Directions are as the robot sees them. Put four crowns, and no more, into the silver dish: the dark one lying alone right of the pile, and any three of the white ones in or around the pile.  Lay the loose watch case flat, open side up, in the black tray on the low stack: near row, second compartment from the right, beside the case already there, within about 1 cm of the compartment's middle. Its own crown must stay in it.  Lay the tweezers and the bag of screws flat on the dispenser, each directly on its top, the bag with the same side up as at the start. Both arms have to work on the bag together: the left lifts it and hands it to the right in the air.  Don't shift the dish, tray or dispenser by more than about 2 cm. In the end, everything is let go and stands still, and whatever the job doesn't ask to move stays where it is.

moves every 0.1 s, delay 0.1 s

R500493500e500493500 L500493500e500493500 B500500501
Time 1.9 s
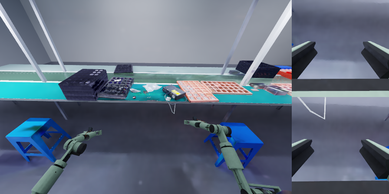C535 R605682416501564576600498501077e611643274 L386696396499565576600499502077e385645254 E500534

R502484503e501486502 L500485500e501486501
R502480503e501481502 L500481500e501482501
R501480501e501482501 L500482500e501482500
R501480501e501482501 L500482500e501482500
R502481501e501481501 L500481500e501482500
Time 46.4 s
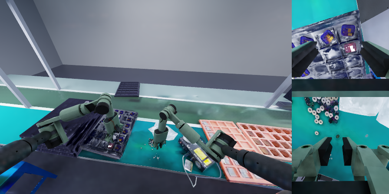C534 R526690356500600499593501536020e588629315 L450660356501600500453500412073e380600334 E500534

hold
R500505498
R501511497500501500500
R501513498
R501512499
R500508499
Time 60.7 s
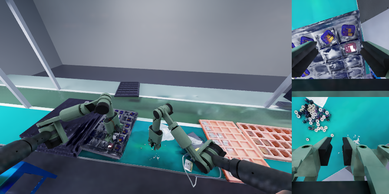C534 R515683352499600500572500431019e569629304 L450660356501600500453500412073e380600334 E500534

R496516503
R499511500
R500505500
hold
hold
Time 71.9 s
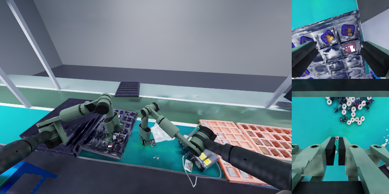C534 R500689362500600499572499430006e561617316 L450660356501600500453500412073e380600334 E500534

R534487480
R545496474
R550499472
R552501470
R551500470e545523483
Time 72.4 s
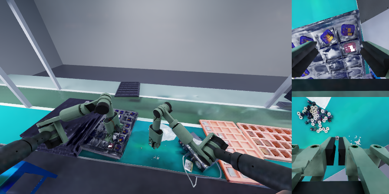C534 R519683352499600499572500430006e577629310 L450660356501600500453500412073e380600334 E500534

R551500471e545520482
R552500471
R551500470
R551500471
R551500471
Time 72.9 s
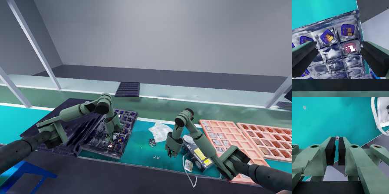C534 R546682337499600499571500430006e600639300 L450660356501600500453500412073e380600334 E500534

R551500470
R548501472
R544502474e535505468
R531511482e527504469
R520520488
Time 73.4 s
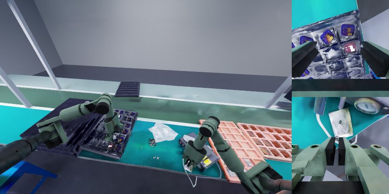C534 R570683324499600500571500430006e620643286 L450660356501600500453500412073e380600334 E500534

R510522494
R503522498
R500517499
R500512499
R500506500
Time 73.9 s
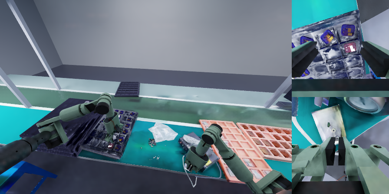C534 R574693322499600499571500430006e626644277 L450660356501600500453500412073e380600334 E500534

hold
hold
hold
R500500500500500500514
R500499500500500500510
R500499500500500500509
